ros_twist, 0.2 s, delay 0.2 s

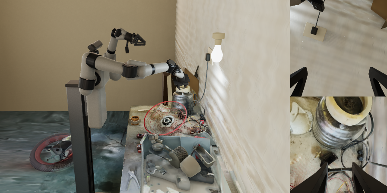R 542 111 226, 12 56 -82, 95 17 25, 34. L 273 242 498, 93 -2 -36, -9 95 -31, 89. Camera 475 -1756 837, -9 94 -34, 100 10 0

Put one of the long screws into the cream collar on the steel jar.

right_twist: {linear: {x: 0.015, y: 0.146, z: 0.013}, angular: {x: 0.02, y: -0.09, z: -0.05}}
right_gripper: {position: 0.030}
left_twist: {linear: {x: 0.000, y: 0.000, z: 0.000}, angular: {x: 0.00, y: 0.00, z: 0.00}}
left_gripper: {position: 0.089}
